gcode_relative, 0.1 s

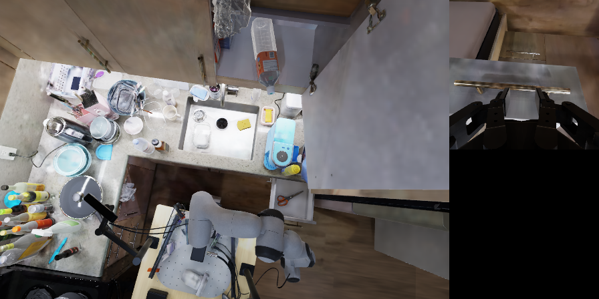R -26 -540 -40, 64 2 -77, -11 99 -6, 35. Camera 162 -82 1532, 17 4 -99, 21 -98 0

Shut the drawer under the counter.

G91 G1 X0.7 Y0.5 Z-9.3 A0.5 B-0.4 C-0.3 S35.2
